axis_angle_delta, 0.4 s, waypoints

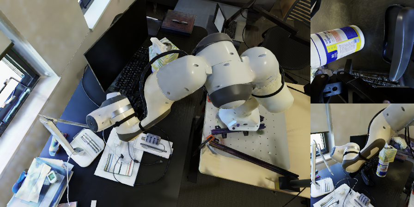R 530 68 161, -27 -69 -67, 38 56 -74, 87. Camera 340 475 1015, 10 -44 -89, -98 -22 0

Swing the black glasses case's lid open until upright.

position: 0.0 0.1 -0.1; rotation: -0.25 -0.87 -0.42 0.5; gripper: 8.8
